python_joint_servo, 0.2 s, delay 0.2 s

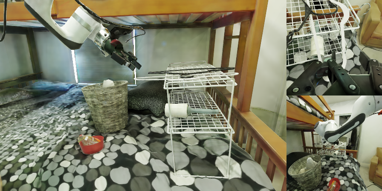R joints 20 22 13 -93 -59 97 -68, 653 148 400, 34 -74 -58, -89 -45 5, 51. Camera 222 -480 511, 57 76 -30, 80 -60 -1
arm.servo_j([0.353, 0.377, 0.221, -1.617, -1.034, 1.694, -1.191])
arm.gripper.move(0.051)

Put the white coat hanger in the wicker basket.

arm.servo_j([0.286, 0.397, 0.178, -1.677, -1.071, 1.819, -1.176])
arm.gripper.move(0.052)
